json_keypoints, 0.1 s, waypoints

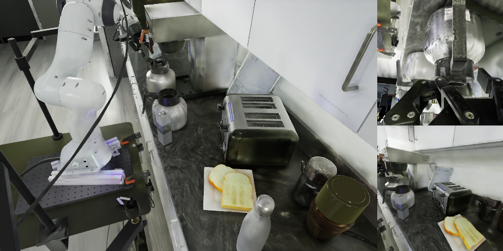R 347 468 195, 28 -69 -67, 92 38 -1, 53. Camera 178 -796 737, 23 72 -65, 95 -31 0
{"arm": {"points": [313.8, 550.4, 275.6, 313.7, 454.1, 195.3, 381.1, 482.1, 194.8]}}

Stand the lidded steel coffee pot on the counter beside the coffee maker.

{"arm": {"points": [328.1, 517.0, 241.9, 328.3, 421.4, 160.9, 395.2, 449.1, 160.6]}}
